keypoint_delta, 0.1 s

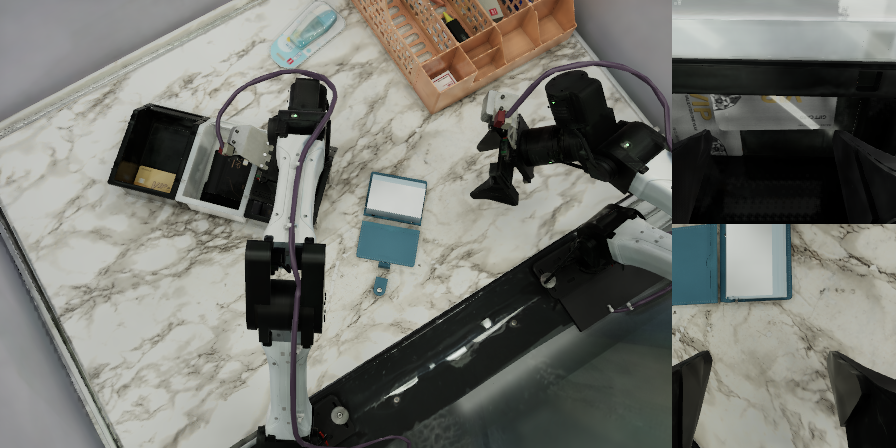R 240 936 343, -81 58 8, 20 14 97, 86. L -63 1030 343, -30 95 5, 23 3 97, 87. Camera 1062, 0 97 25, 100 0 0

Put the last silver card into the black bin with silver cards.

R500500500499499495501501504 L501440500502499506498500497
